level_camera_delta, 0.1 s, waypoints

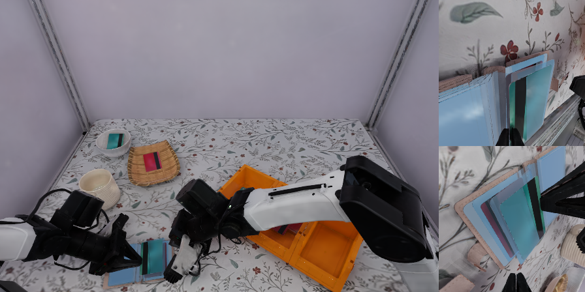R -123 620 366, -67 73 14, -71 -68 15, 0. L -210 640 328, 68 72 9, 71 -69 12, 1. Camera 668, -1 65 76, 100 2 0

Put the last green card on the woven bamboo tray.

R500500500501500501500 L487487493500504488499
